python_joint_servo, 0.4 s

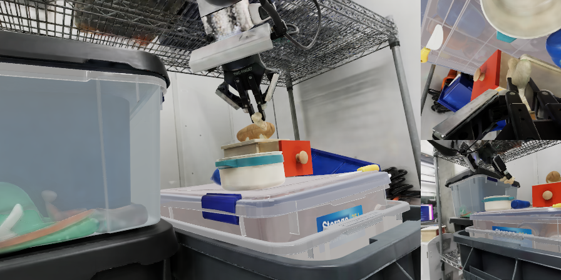R joints 73 18 -71 -101 -20 125 67, 676 -8 401, 35 -51 -78, 80 60 -4, 16. Camera 267 334 291, 87 -47 13, -46 -88 -9
arm.servo_j([1.273, 0.308, -1.240, -1.769, -0.343, 2.177, 1.162])
arm.gripper.move(0.016)

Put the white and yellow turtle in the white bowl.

arm.servo_j([1.122, 0.246, -1.086, -1.828, -0.075, 2.205, 0.839])
